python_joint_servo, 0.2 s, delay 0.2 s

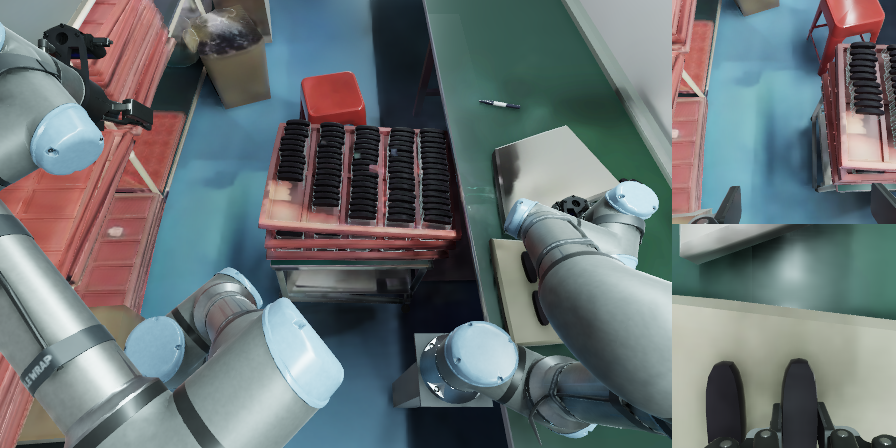R joints -117 -84 -140 -46 90 -29, 244 -573 46, 0 0 -100, 3 -100 0, 25. L joints -45 -54 -111 -86 71 41, 373 363 404, 45 -1 -89, -1 -100 1, 88. Camera -130 -41 936, 48 1 -88, 1 -100 -1
right.servo_j([-2.036, -1.466, -2.441, -0.805, 1.579, -0.498])
right.gripper.move(0.025)
left.servo_j([-0.791, -0.940, -1.931, -1.504, 1.241, 0.723])
left.gripper.move(0.088)

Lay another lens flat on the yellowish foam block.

right.servo_j([-2.037, -1.466, -2.444, -0.805, 1.580, -0.498])
right.gripper.move(0.000)
